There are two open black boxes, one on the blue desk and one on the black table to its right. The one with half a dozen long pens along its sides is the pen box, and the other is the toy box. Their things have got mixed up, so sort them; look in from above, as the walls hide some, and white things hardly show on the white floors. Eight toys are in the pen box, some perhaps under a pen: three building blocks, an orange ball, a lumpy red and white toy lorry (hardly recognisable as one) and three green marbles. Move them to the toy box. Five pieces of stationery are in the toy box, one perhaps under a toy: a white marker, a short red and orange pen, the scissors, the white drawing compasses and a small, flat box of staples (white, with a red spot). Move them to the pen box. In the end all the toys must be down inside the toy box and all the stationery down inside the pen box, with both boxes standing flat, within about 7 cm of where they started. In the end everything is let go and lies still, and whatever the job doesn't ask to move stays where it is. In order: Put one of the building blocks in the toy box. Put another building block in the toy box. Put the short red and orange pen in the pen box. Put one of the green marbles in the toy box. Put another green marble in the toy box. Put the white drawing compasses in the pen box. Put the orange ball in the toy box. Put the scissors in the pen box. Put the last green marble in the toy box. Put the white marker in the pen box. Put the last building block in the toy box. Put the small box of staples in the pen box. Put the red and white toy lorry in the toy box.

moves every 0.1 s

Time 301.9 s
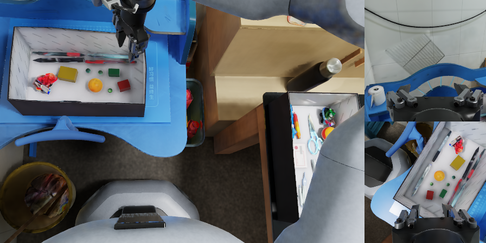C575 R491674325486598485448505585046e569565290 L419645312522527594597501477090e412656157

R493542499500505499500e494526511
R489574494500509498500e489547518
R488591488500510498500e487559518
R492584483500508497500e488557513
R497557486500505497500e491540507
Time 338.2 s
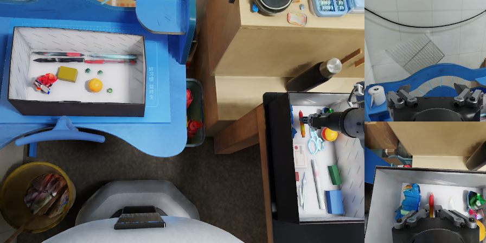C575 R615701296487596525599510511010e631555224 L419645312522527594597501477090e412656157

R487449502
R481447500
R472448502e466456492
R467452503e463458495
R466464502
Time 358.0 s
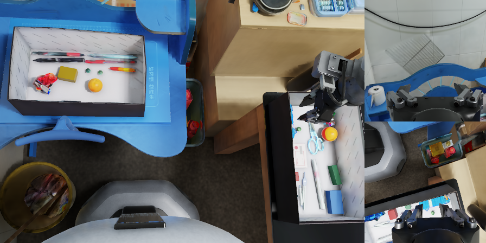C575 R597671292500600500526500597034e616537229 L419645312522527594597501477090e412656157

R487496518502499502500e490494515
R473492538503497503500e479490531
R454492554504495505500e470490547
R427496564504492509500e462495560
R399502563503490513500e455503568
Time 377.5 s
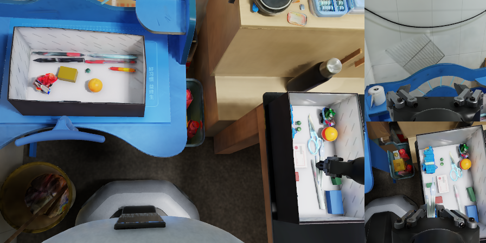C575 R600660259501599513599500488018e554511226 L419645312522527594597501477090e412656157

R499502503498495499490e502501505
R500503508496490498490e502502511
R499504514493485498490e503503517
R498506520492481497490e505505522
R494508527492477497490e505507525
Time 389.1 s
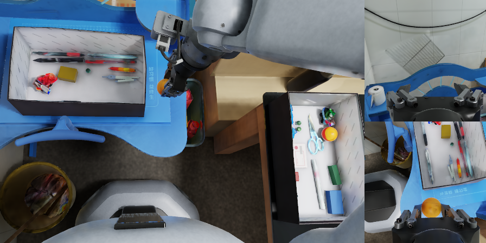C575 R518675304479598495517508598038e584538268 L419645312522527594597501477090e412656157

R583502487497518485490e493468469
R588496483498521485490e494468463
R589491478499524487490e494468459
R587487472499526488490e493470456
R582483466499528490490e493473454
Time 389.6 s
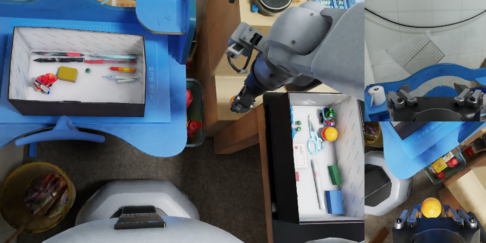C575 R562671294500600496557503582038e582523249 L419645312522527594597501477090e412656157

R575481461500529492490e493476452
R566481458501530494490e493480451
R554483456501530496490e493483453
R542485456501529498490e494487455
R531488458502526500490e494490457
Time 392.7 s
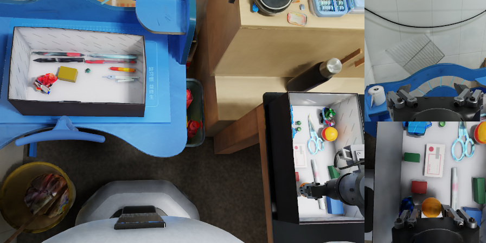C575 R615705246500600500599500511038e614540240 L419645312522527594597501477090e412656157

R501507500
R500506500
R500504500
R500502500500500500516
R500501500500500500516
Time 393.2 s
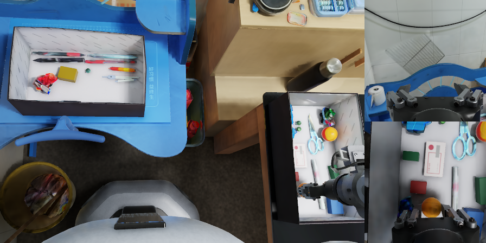C575 R615707246500600499599500511044e616542241 L419645312522527594597501477090e412656157

R500500501501500500514
R500500501501500500505
hold
hold
hold
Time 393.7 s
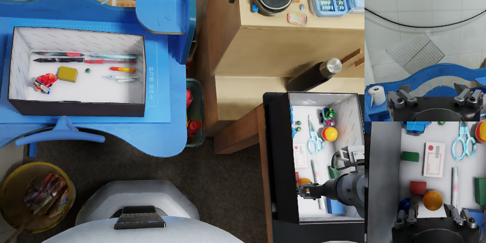C575 R615708246500600500599500511053e615541240 L419645312522527594597501477090e412656157

R499495500
R499490500
R501480504
R502472507
R504474511500500499477
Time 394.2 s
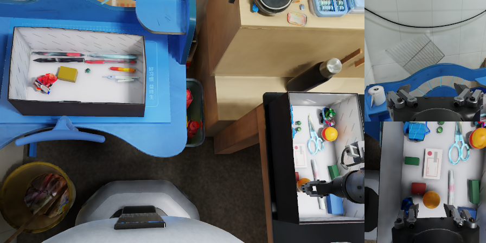C575 R616699248500600500599500511050e609535239 L419645312522527594597501477090e412656157

R504479513500500499477
R502489509500500500484
R502496505
hold
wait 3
R504504511501499500500e506505501
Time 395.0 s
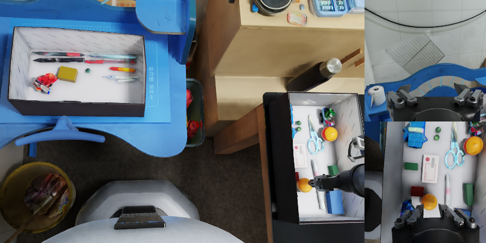C575 R617695251500600500599500511031e607532238 L419645312522527594597501477090e412656157

R512513537503498500500e520517501
R521522565506498501500e535532500
R526523583510499501500e541540498
R526517580510501500500e536539496
R518510555507502500500e523528496
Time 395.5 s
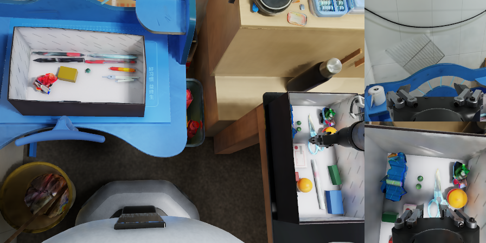C575 R625704283498599512599500512031e621546237 L419645312522527594597501477090e412656157

R509504525504501500500e510512498
R503502504
R501501499
R501501499
R501501499
R500501498
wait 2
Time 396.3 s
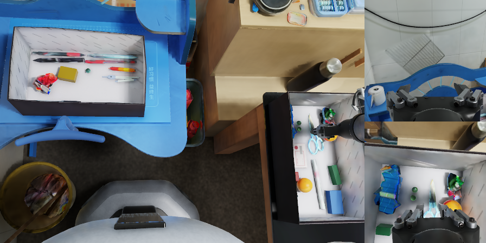C575 R627704287498599514599500511031e623548237 L419645312522527594597501477090e412656157

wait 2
R500497500e499498499
R501492499e497494496
R502489500e496492495
R501493501e497495497
R500497500
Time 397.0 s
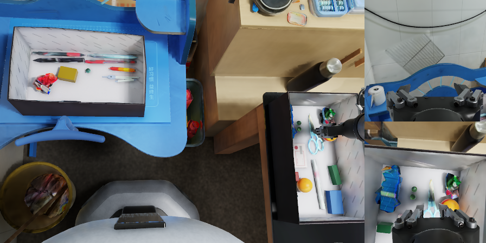C575 R628702286498599514599500511031e622547235 L419645312522527594597501477090e412656157

hold
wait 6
R500502500
R500504500
R500505500
R501505501
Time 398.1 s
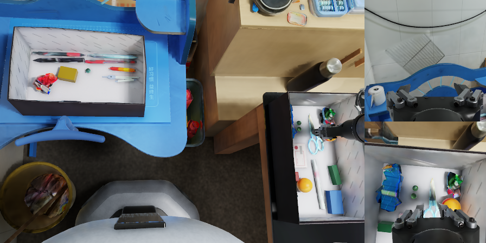C575 R627703286498599513599500512031e623547236 L419645312522527594597501477090e412656157

R501505502
R501506502
R501506501
R502505501
R502505501
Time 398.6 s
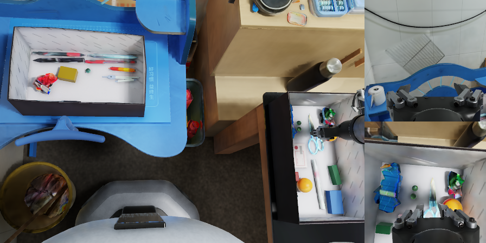C575 R627705286498599513599500512031e624549236 L419645312522527594597501477090e412656157

R502506502
R501506502
R501505502
R501505501
R502506501
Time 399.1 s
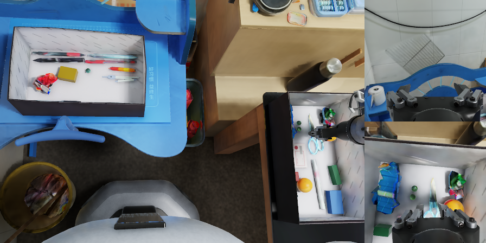C575 R627708286498599513599500512031e625551237 L419645312522527594597501477090e412656157

R502506501
R502504502
R501503502
R501503502
R501504501
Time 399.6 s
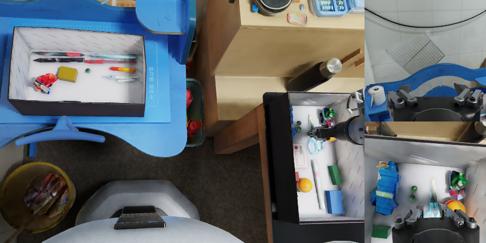C575 R627709286498599513599500512031e626553237 L419645312522527594597501477090e412656157

R502504501
R502503501
R502503501
R502503501
R500500500
hold
R500499500
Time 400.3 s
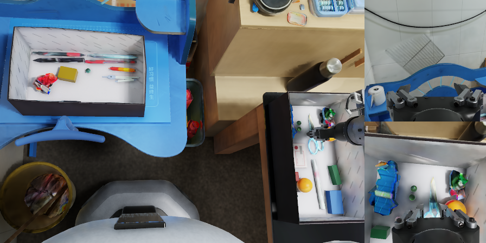C575 R627710286498599513599500512030e626553237 L419645312522527594597501477090e412656157

hold
hold
hold
hold
R500501501500500500470
R500501500500500500470
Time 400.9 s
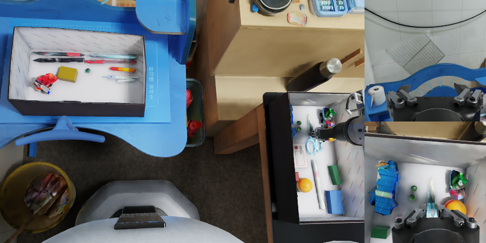C575 R627710286498599514599500512018e626553237 L419645312522527594597501477090e412656157

R500501500500500500481
R501501500500500500484
R500493500500500500484
R500486500500500500484
R496469501
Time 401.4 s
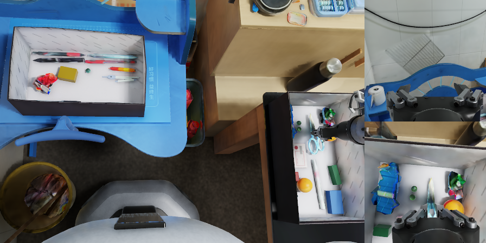C575 R627705286498599514599500511017e623549236 L419645312522527594597501477090e412656157

R493457501
R486449504
R479448505
R470450506
R465453507e458464493
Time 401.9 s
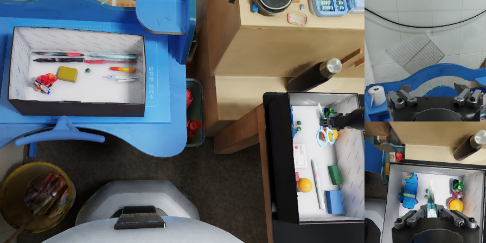C575 R617681288498599514599500511017e610531230 L419645312522527594597501477090e412656157

R464464508e459470500
R470473506
R482487502
R494495501e492496502
Re496498504
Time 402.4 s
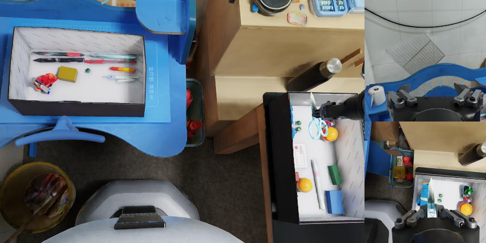C575 R608671291498599514599500512017e598523229 L419645312522527594597501477090e412656157

hold
hold
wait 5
R499500503500499500490e499500503
R495497510500495499490e497500507
R490494522500490498490e494500512
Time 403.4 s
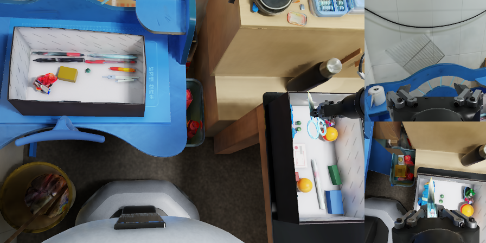C575 R606671292498599513599500516017e596523232 L419645312522527594597501477090e412656157

R484491533501485497490e490500517
R476490540501481496490e487500522
R466489545501478496490e484501526
R454490549501475497490e482503530
R443492549500472498490e480505533
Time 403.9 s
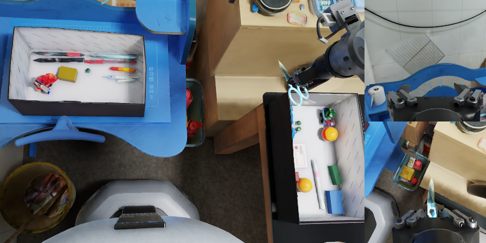C575 R588667312498599513585495552017e588524244 L419645312522527594597501477090e412656157

R431495546500470498490e479508536
R420497541500470499490e478511536
R410500533499470501490e477514537
R404501526498470502490e476516537
R401502517498471503490e477519536
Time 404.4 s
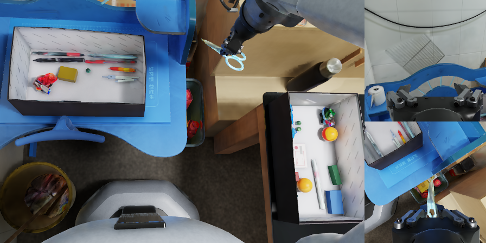C575 R544667327492599507546497589017e577530262 L419645312522527594597501477090e412656157

R400501508499473504490e478520533
R403500499498476505490e479520529
R409498493498478506490e480521527
R418496490499481506490e482520523
R429495488499484506490e485518519
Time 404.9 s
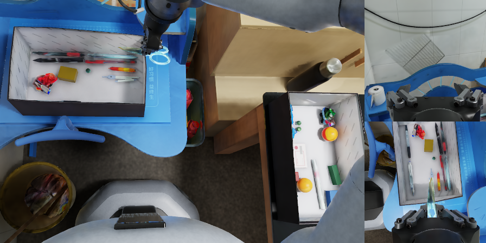C575 R499667323482598498507503600017e566539275 L419645312522527594597501477090e412656157

R442494488499488506490e487515515
R459494492499492504490e491512511
R476496496499495502490e494507506
R490497500e498503503
R498498503
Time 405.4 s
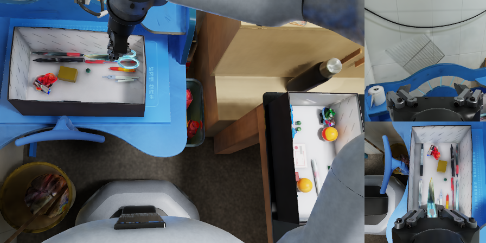C575 R484666319478597493495506600017e562544280 L419645312522527594597501477090e412656157

R499498503
R500498503
R500498503
R500499503
R500499502
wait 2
R500506502e500505503
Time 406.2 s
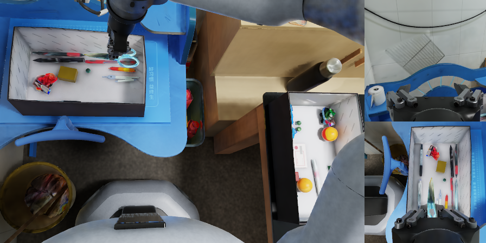C575 R484665320478597494495505600017e562546281 L419645312522527594597501477090e412656157

R500523504498500499490e497518513
R500546504496500497490e493536525
R499566501494500496490e489552531
R498578497493500497490e488563531
R499581492493500497490e488567527
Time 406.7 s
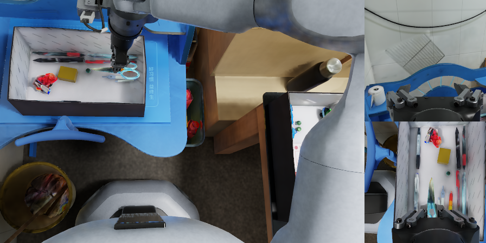C575 R484694320483598486495513599017e559566292 L419645312522527594597501477090e412656157

R500575487493501496490e489564520
R498561486494501497490e490553513
R498539490497500499490e494534506
R499515496e498514502
R498502499
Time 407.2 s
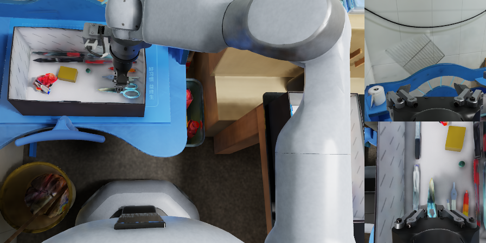C575 R485715316487597480496520598017e555586297 L419645312522527594597501477090e412656157

hold
hold
hold
R500505500
R500510500
R500511499
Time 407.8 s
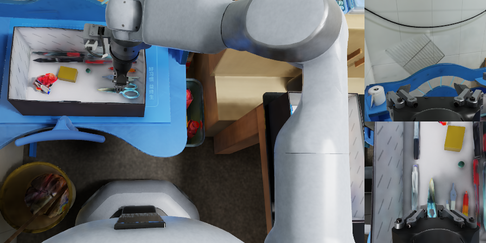C575 R484717316487597480497520598017e555587297 L419645312522527594597501477090e412656157

R500508499
R499505499
R499503499500500499516
R500502499500500499516
R500501500500500500513
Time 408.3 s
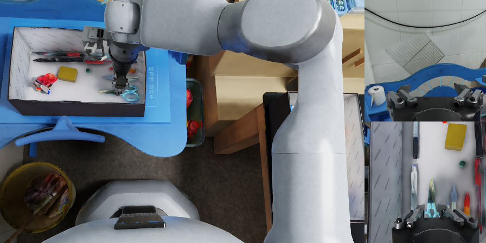C575 R484719316487597480497519598029e554588297 L419645312522527594597501477090e412656157

hold
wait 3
R500495500
R500489500
R500479500
R499472499
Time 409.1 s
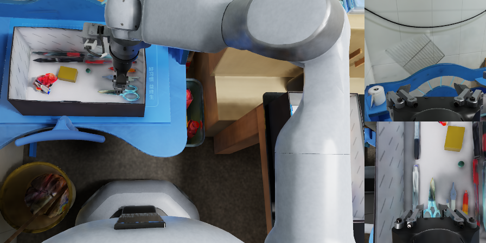C575 R485714316487597480497519598031e555585297 L419645312522527594597501477090e412656157

R499480499
R499493499
R500499497
R500499497
R500499498
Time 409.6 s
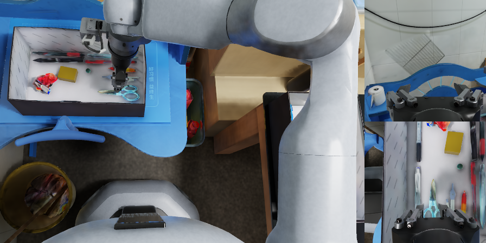C575 R484711316487597481497519598031e556582297 L419645312522527594597501477090e412656157

Re496497499
hold
hold
hold
hold
R482505508502499507500e503512502
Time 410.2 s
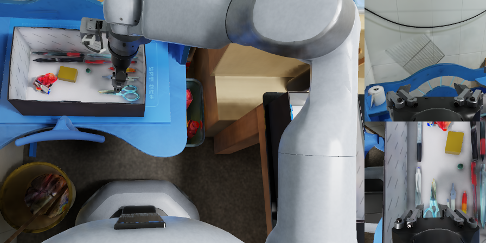C575 R483711316485597481496519598031e556583297 L419645312522527594597501477090e412656157

R448513528507501521500e514541504
R431516546510506530500e524565503
R450512542508508524500e521556500
R480505521503506511500e510527499
R496500506500502503500
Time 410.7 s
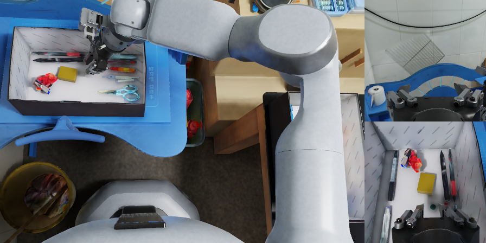C575 R462716331454589494498506600031e563602297 L419645312522527594597501477090e412656157

R500499502
hold
hold
hold
hold
hold
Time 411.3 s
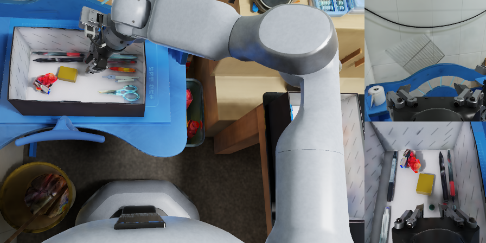C575 R462715331454588494498506600031e563602297 L419645312522527594597501477090e412656157

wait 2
R500503501
R500506502
R500511501
R499514499
R500511498
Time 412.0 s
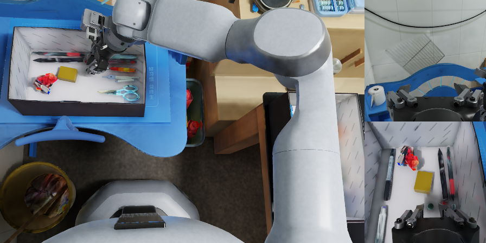C575 R462719332453588493498507600031e562605297 L419645312522527594597501477090e412656157

R500507499
R500504501
R499503500501500499469
R499502500501500499469
R499501498500500500480
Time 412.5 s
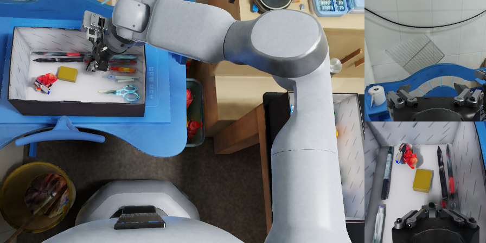C575 R462721332454588494499506600012e562605297 L419645312522527594597501477090e412656157

R499501498500499500489
R499501498500499500489
R500500499500500500489
R500493499
R500485499
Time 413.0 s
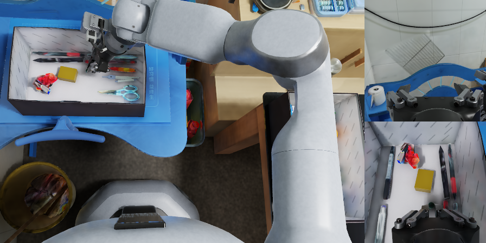C575 R462720331454589494499506600012e563604297 L419645312522527594597501477090e412656157

R503467500
R506454501
R512445499
R517443495
R524445493e528453490
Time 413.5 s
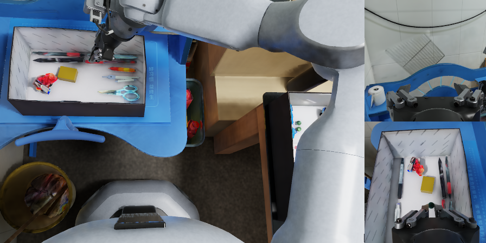C575 R468696330454588494499506600012e573589295 L419645312522527594597501477090e412656157

R528447491e528452486
R537453491
R540456489
R536466490
R529473491e518467480
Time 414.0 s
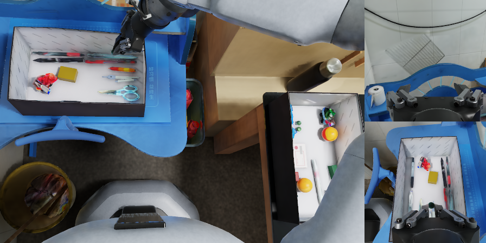C575 R485675326453588494499506600012e589571287 L419645312522527594597501477090e412656157

R516486494e505476489
R507495499
hold
hold
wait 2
R503500500e500498499
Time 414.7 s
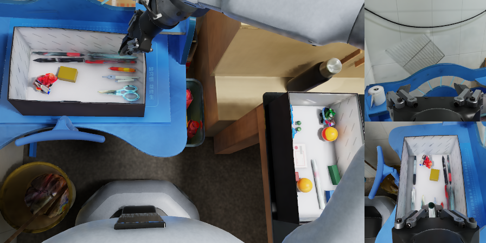C575 R488673325454588494499506600012e590565284 L419645312522527594597501477090e412656157

R513504499499502497490e500492497
R528509498499504493490e500485493
R542512498499506490490e500478489
R556513496498508489490e500472485
R570512495498511487490e501468480
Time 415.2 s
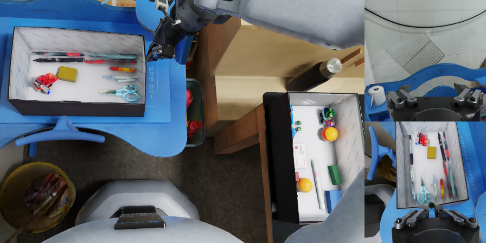C575 R508678324466594495510508599012e590556279 L419645312522527594597501477090e412656157

R581509494498514486490e501465476
R589505491497517486490e501464472
R595500487497519486490e501464469
R596495482498521486490e502465465
R595490476498524488490e502467463
